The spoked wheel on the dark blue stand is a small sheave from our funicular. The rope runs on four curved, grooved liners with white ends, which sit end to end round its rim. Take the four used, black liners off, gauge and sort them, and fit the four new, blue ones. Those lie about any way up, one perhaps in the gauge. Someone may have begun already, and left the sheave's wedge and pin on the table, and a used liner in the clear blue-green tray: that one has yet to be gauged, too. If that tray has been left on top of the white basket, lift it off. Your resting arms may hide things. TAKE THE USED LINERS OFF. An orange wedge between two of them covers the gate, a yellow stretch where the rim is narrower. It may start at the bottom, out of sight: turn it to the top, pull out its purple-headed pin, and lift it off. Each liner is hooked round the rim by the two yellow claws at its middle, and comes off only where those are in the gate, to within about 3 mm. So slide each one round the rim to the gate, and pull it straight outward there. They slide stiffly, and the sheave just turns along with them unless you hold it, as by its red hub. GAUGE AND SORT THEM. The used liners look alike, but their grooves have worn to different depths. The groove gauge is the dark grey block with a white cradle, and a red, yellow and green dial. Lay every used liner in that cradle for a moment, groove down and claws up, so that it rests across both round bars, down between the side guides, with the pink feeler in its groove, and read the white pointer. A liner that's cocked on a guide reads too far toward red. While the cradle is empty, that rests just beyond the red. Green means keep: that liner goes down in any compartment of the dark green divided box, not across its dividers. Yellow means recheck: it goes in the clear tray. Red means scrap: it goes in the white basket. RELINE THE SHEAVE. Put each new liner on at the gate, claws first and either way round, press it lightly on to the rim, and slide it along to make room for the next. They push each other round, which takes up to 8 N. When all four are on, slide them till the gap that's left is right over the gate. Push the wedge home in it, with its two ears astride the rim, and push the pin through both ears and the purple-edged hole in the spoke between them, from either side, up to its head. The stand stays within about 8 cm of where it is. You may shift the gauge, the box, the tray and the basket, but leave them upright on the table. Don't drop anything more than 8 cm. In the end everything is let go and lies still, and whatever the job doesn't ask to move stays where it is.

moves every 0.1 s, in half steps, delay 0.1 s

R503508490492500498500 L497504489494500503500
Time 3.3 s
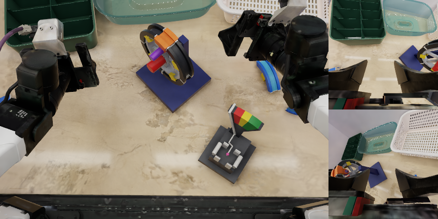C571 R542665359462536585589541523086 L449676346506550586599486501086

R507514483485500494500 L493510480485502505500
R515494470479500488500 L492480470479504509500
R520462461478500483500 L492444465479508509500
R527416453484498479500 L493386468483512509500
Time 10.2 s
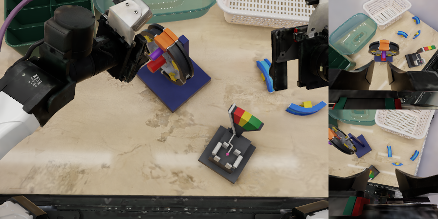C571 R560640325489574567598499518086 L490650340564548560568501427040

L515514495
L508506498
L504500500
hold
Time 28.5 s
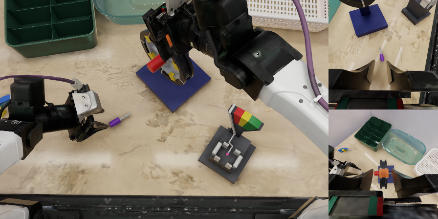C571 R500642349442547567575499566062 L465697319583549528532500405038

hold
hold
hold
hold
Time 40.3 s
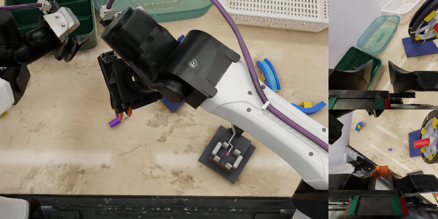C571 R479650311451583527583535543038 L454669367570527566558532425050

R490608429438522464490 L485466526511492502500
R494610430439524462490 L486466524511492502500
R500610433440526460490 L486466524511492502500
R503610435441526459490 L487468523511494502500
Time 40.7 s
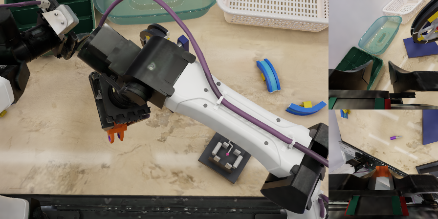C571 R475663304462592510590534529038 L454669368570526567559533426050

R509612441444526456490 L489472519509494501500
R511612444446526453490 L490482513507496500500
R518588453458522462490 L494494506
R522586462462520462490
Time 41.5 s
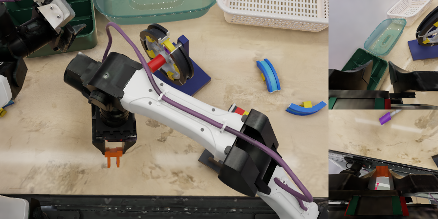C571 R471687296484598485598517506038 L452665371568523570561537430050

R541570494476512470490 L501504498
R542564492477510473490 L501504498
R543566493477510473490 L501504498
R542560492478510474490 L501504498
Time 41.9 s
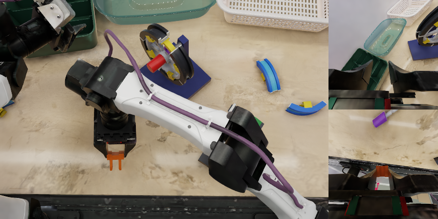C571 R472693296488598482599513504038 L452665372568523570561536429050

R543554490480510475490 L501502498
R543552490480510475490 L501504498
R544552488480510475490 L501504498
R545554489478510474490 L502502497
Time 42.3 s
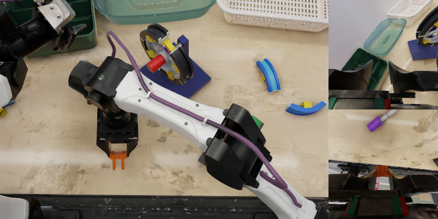C571 R473696297491598480599510502038 L452665372568523570561536429050

R547554490478510474490
R544550488480510475490
R543544486479508476490
R540538484481508477490
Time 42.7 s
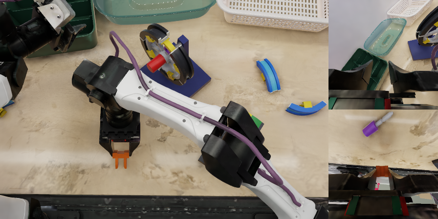C571 R474699298493597479600508501038 L452665372568523570561536429050

R538534483482508478490
R537534484482508478490
R537534484482508478490
R534530485483506481490
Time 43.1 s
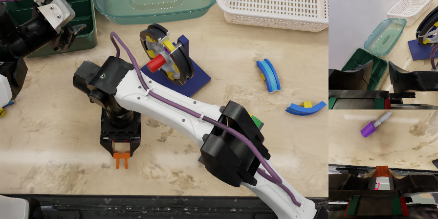C571 R475700298494597478600506500038 L452665372568523570561536429050

R529520487486506485490
R521504487490502490490
R509492489496502495490
R501492494
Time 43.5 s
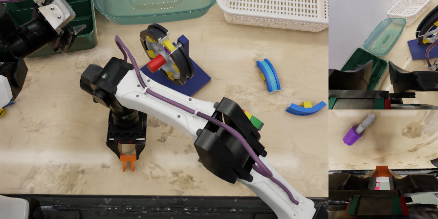C571 R479704297500596472600499497038 L452665371568523570561536429050

R499494497
R497494501
R496494502
R497494501
R498494503
R498494503
R498494503
R497494501
R497494501
R499496502
R493500508504500505490
R490504510506500506490
R488514509506500506490
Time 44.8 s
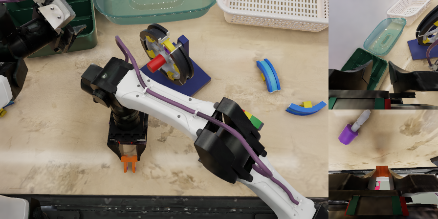C571 R479704296501596471600498496038 L452665371568523570561536429050

R489520507507500504490
R491524504505500503490
R493522505505500503490
R494522506
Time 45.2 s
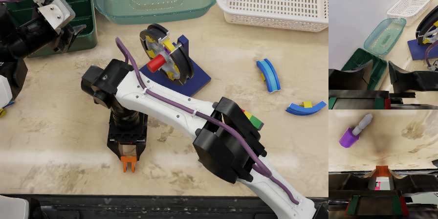C571 R479706297500596471600499496038 L452665371568523570561536429050

R496522502504498500490
R498520503
R498516503
R501516503503500499490
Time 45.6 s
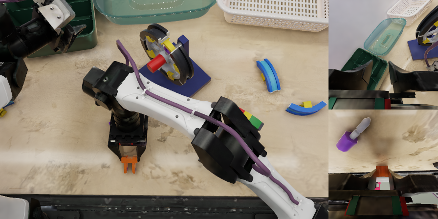C571 R479708297500596471600499496038 L452665371568523570561536429050

R501514503
R497510505
R497510505
R497510505
R497510505
R497510505
R498508503
R499508502
R499508502
R499508502
R499508502
R499508502
R499506502
R499506502
R499506502
R499506502
R499506502
R501504503500500500525
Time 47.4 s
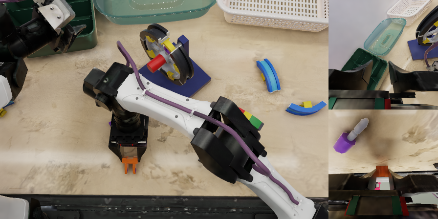C571 R479709296500596471600498496038 L452665371568523570561536429050

R501502503500500500525
R504498500498500499522
R507488495
R521474491491498492500
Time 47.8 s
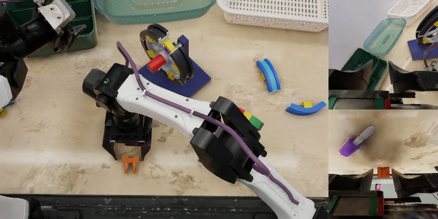C571 R478710298499596474600500496062 L452665371568523570561536429050

R532462489489498487500
R524438502493496492488
R513416517498494499488
R502398520506490510491
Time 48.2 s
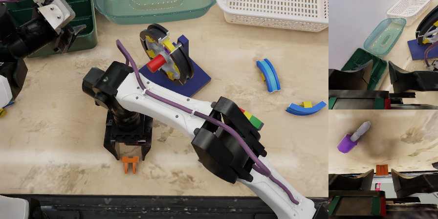C571 R478707298500596474600499496055 L452665371568523570561536429050

R505394512508486514500
R514406504508484514500
R516386500512482519500
R514362499518480524500
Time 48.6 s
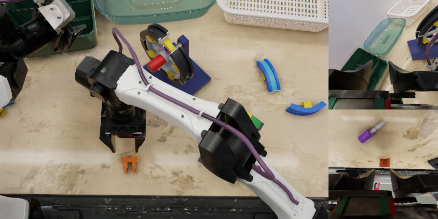C571 R476699301496598479600504500050 L452665371568523570561536429050

R514348496522478526500
R514348499523478527500
R515356502526476527500
R514372499525476524500
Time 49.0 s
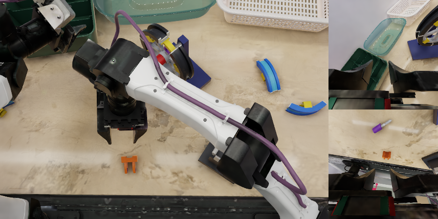C571 R476683303485598489598516507050 L452665371568523570561536429050

R516374500528476523500 L502498501
R515370502533474523500 L503494502501500498500
R513380501531476522500 L503492502
R518378508533476523500 L510488487502498492500
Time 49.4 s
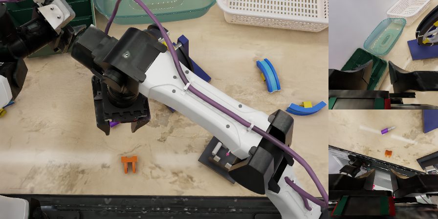C571 R476670305476597500596524517050 L452665371568523570561536429050

R522378515537476524500 L518484473504496486500
R522390515534478522500 L521482471505496484500
R523396520535480520500 L531478458506496482500
R522398526537480524500 L534478450507496481500
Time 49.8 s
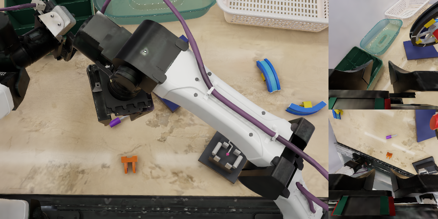C571 R477660307468594510592528527050 L454667367568523569563531428050

R519400534539480525500 L536488438505496480500
R521404540543480525500 L538486434506494478500
R527410546544482523500 L537484436507492476500
R528420548544482521500 L535484439507490476500
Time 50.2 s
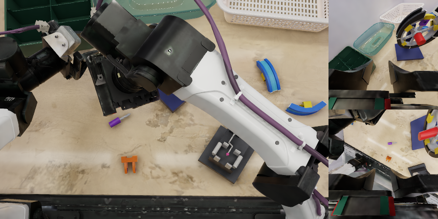C571 R479649310459589522587531539050 L461668354571517569565523427050

R528426555545482522500 L539478441508490474500
R529428561550482522500 L543472446510488471500
R530434556548482521500 L540472454512486472500
R529434558551484520500 L547474463510490471500
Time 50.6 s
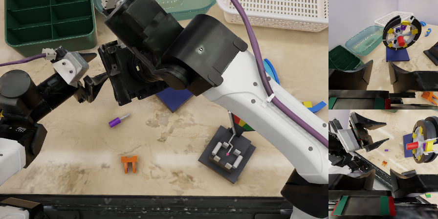C571 R484645317453582532583528548050 L468669341572510568567515427050

R528434560552482521500 L554474471510492471500
R530440559553484519500 L560474477511494469500
R534446561554486518500 L565490491504496477500
R536448562555486516500 L567506509500498484500
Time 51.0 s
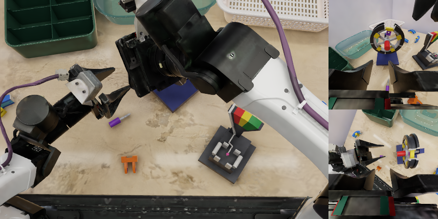C571 R490644322448575542579524556050 L478669333574503567566509426050

R530448556551488516500 L555508520498498487500
R530448559550488513500 L540498530502496489500
R531452562550490513500 L527476537508494491500
R534456561550490510500 L518458536513494489500
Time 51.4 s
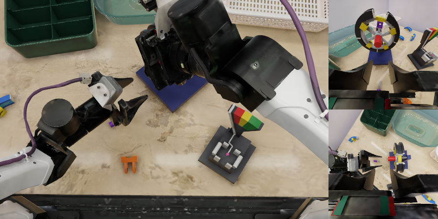C571 R497645330445564553577515562050 L487677332577507564564501423050

R530456556545490510500 L513458529514494492500
R518448545540488511500 L509464521511494493500
R510448534533488510500 L508468518511494493500
R509452524527488509500 L507468520511494493500
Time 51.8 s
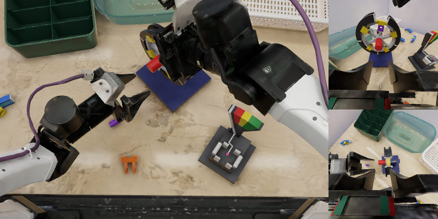C571 R504647338446557562578506563050 L488676333576506564564502423050

R508456518526490508500 L507468520511494493500
R507458516521490508500 L506472517508496493500
R505460512519490507500 L503480511506498497500
R504460509518492506500 L501490505
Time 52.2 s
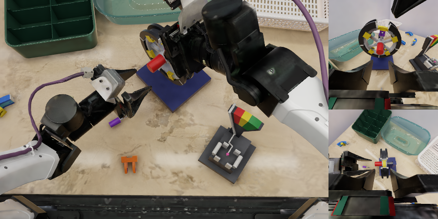C571 R506647341446554565578503563050 L489673335575501566566503425050

R506464506515492506500
R507466504513492505500
R507462504515492506500 L500504500
R502458504514492508500
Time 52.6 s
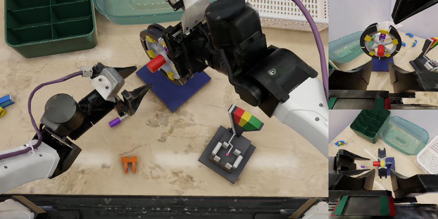C571 R507649341446553565578501563050 L489672336575500566566503425050

R497456501514492508500
R495454501514490508500
R495454501512490507500
R495456501512490507500
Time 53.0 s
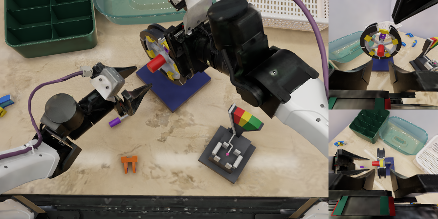C571 R508649342446553566578501563050 L489672336575500566566503425050

R496458500512492507500
R495464501510494506500
R495474501507496504500
R496486502
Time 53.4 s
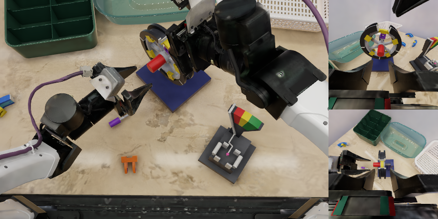C571 R508645341443548566576500566050 L489672336575500566566503425050

R498494503
R500498504
R501502503
R501506503
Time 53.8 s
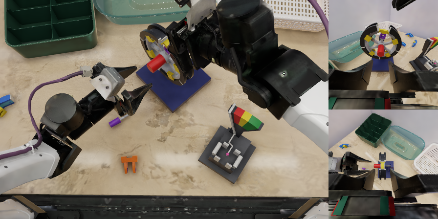C571 R507642342441546566575500566050 L489672336575500566566503425050

R499510502
R500510500
R500510500
R502510501
R500510500
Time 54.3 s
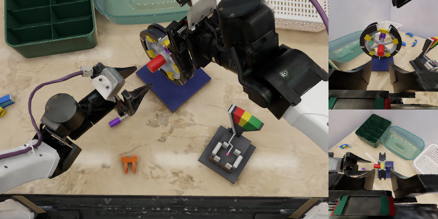C571 R507642342441546567575500566050 L489672336575500566566503425050

R500510500
R502508501
R502506501
R501504498
hold
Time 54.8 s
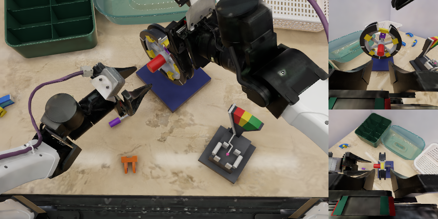C571 R507643342442547566575500566050 L489672336575501566566503425050

hold
L498498503505498503500
L499498506511498509500
L506498513519496515500
L514496520523498520500
L527496525519498515500
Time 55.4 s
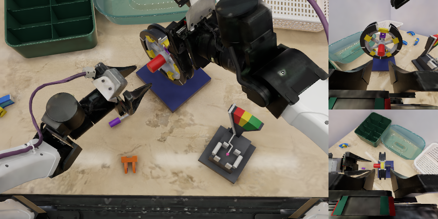C571 R507643342442547566575500566050 L490673337575501566566509425050

L531496527515498511500
L530498524509498505500
L517498514505498503500
L514492512
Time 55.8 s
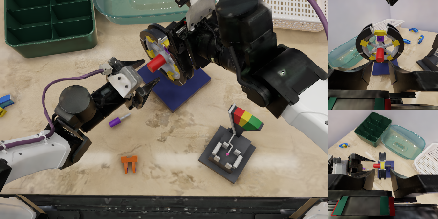C571 R507643342442547566575500566050 L494673340575502566564518425050

L512490511
L516492512
L516498512
L516496509
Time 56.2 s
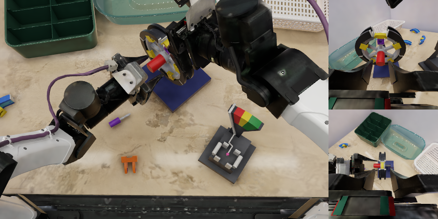C571 R507643342442547566575500566050 L496673343575501566564519426050

L514496508
L514494508
L509498505
L505498503
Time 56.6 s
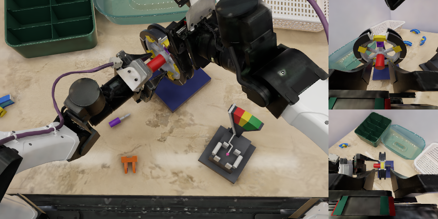C571 R507643342442547566575500566050 L498672344575501566564519426050

hold
hold
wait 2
L503498499501500498460
L502498501501500498460
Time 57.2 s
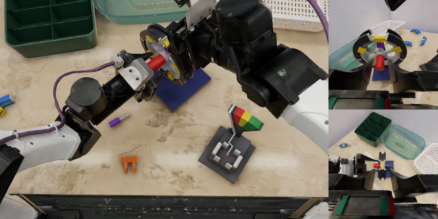C571 R507643342442547566575500566050 L499672344575501566565519426045

L500498500501500498470
L501498498501502498486
L501498498501502498486
L501498498501502498486
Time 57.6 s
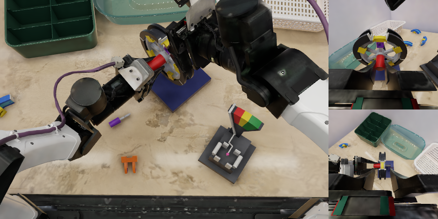C571 R507643342442547566575500566050 L499672344575501566565520426024

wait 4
L502498497490502490490
R500502500 L505500496479504481490
R500502500 L505500496459504463490
R500500500 L505500496440504447490
R497498505503502502500 L507496492436504442490
R492498509505502503500 L510492490438506443490
